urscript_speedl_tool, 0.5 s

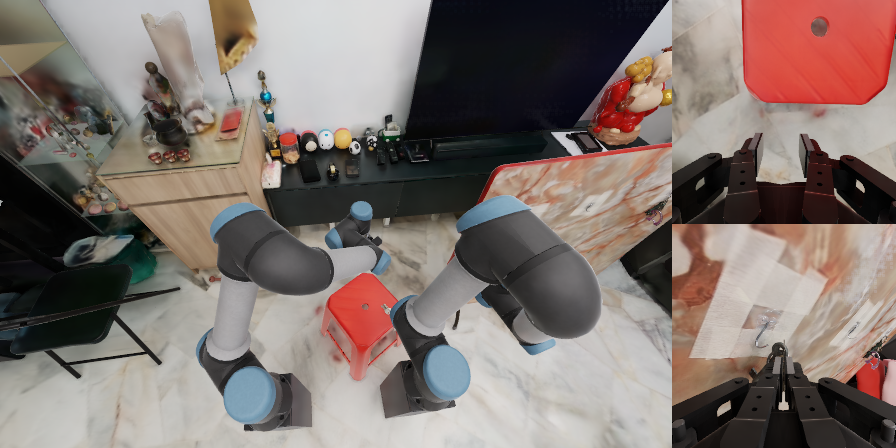R 641 719 520, 64 26 72, 71 -56 -43, 2. L 69 969 591, 0 100 0, -80 0 -60, 32. Camera 1173, -2 79 62, 100 3 0

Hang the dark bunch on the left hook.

speedl(in_tool([0.000, -0.011, 0.000, 0.00, 0.00, 0.00]), a=5) # right
rq_move(255) # right
speedl(in_tool([0.000, 0.000, 0.000, 0.00, 0.00, 0.00]), a=5) # left
rq_move(158) # left
